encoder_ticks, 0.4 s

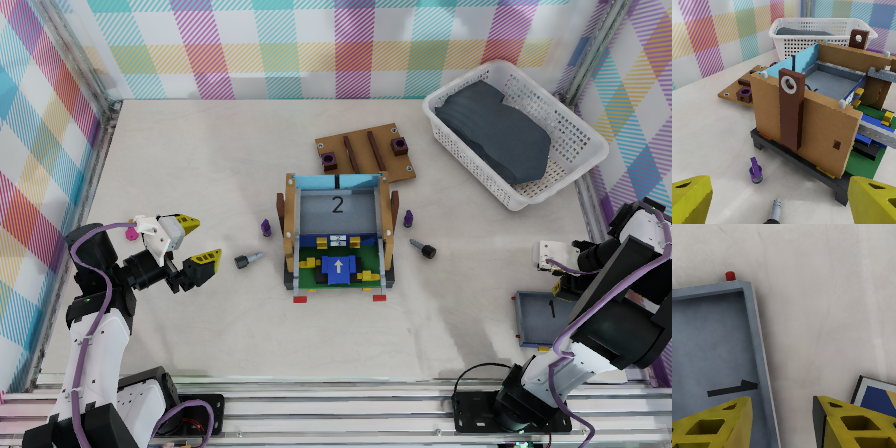R joints -38 95 58 -58 -16 -117, 231 -427 60, 11 26 -96, 98 -20 6, 30. L joints 18 53 24 -4 66 31, 260 228 195, 60 -77 -22, -79 -62 -1, 69. Camera -159 -6 967, 50 1 -87, -1 -100 -1
1618,3124,2713,1389,1862,715,30,2252,2648,2321,2005,2804,2405,69

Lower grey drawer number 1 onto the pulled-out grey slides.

1613,3132,2718,1349,1872,704,30,2253,2666,2311,2033,2823,2396,69
